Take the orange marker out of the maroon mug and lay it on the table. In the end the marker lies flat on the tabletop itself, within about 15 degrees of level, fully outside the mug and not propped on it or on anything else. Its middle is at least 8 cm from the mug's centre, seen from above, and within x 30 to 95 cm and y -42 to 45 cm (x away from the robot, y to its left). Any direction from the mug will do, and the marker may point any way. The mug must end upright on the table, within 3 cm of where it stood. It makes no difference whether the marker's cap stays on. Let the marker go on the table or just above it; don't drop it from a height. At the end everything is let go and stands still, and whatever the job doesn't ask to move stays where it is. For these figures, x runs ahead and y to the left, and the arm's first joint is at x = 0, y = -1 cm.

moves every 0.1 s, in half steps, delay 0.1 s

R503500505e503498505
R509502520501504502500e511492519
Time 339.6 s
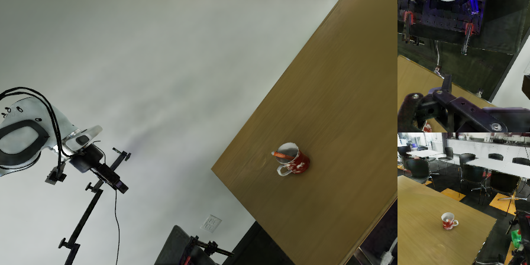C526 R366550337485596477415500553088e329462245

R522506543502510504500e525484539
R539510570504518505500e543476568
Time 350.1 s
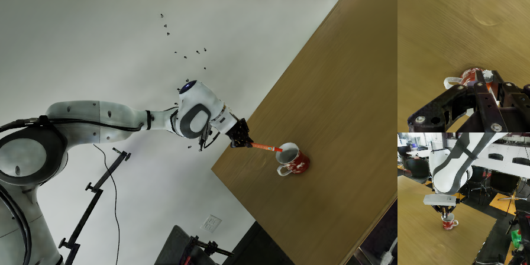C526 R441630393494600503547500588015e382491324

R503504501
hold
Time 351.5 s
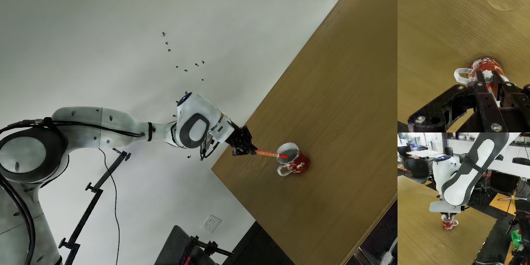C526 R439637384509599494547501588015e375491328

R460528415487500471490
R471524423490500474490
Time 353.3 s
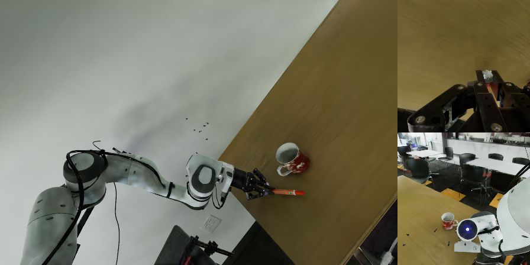C526 R431671362548584474546501589015e341526348

R497526493
R494528492
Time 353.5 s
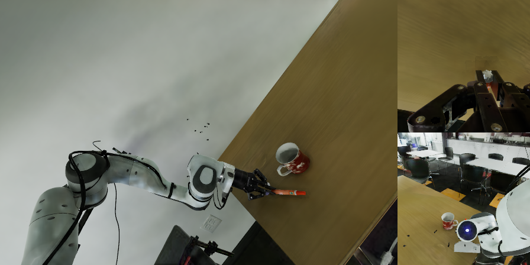C526 R431673362549583474546501589015e341527349

R494528492
R492524493
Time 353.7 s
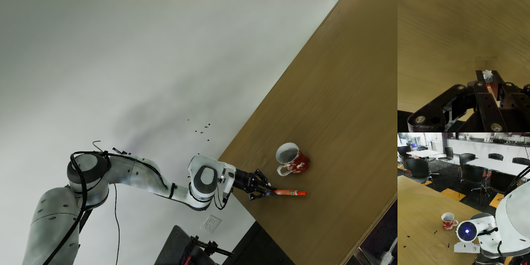C526 R432674362549583474546500589015e341528349

R492520493
R492516493
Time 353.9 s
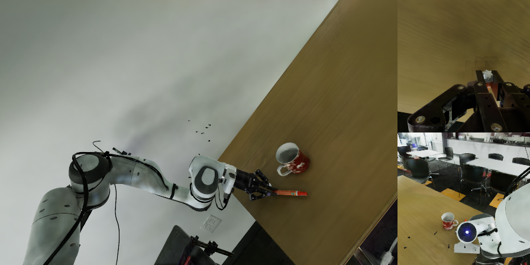C526 R432674362549583474546501589015e341529349

R491514491
R491512491
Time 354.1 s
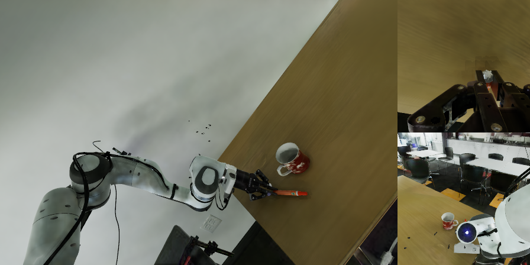C526 R432675362549583474546500589015e341530349

R492510493
R495508494
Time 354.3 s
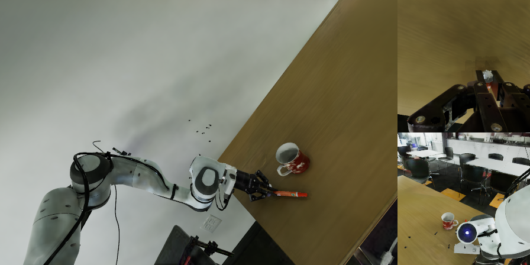C526 R431676362549583474547500588015e341530349

R499504494
R500500496
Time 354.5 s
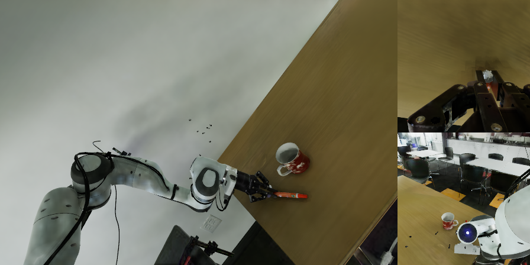C526 R430676362548584474548500588015e342530349

hold
R499496498
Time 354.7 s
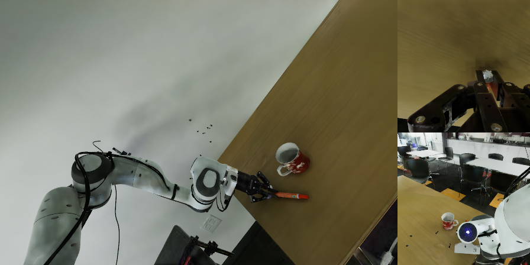C526 R431677361548584474548500588015e342530349

R496496500
R496496500
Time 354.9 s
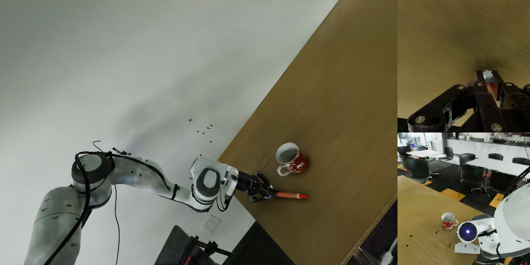C526 R431677361548584474547500588015e342530349

R496496500
R496496500
R497496499
R497496499
R496496500500500500540
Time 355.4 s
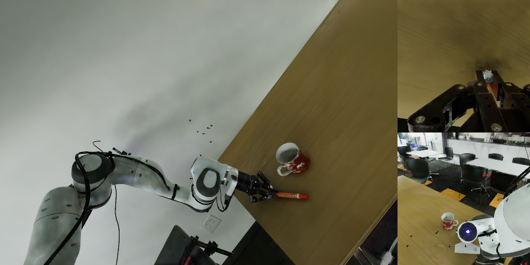C526 R431677361547584474547500588015e342530349

R497494499500500500540
R496488500500500500540
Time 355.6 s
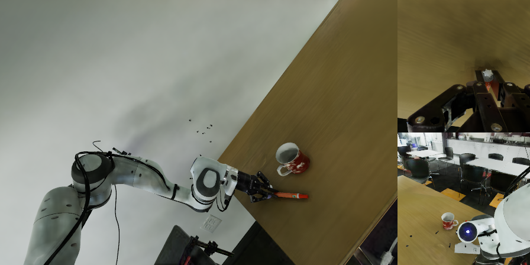C526 R431677361547584475547500588022e342530349

R494482501499500498540
R485456505499500498540
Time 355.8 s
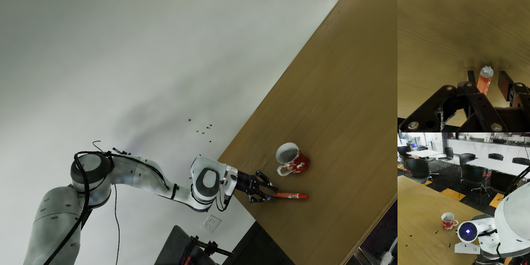C526 R431676361547584475547500588040e342529349

R478432510499500498540
R476400509499500498535
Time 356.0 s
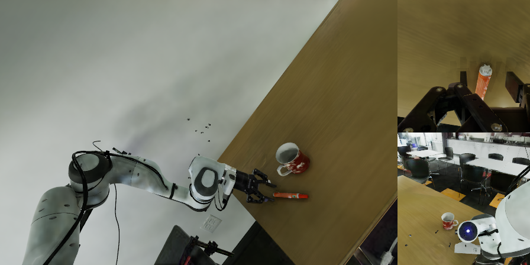C526 R429674362547585475547500588058e342527349

R473378508497500499526
R474374501496502500517
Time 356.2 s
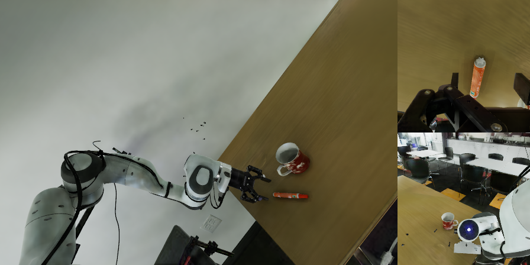C526 R428668364548585477546498589076e339522347

R474378497496502500507
R481414491
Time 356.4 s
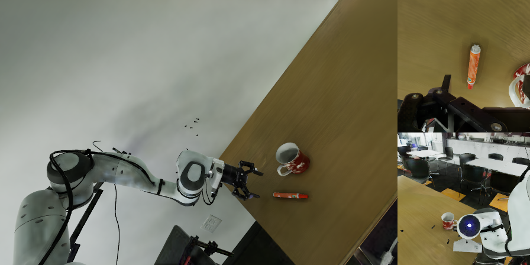C526 R426659366548585477546498589089e336515345

R490448487
R497476488495502498500
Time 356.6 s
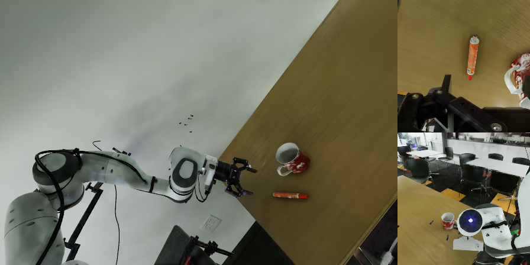C526 R424653366547585477546498589089e334509343

R506488489495502498500
R508492494494502496500
